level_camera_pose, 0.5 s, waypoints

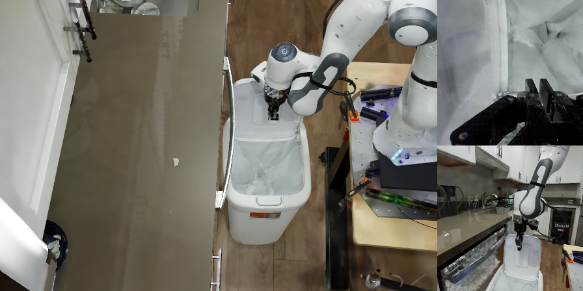R 190 1539 900, 0 100 0, -1 0 -100, 12. Camera 1403, 1 89 45, 100 -1 0
R547885475500600500499500400012

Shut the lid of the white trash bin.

R546860498500600500501500400000
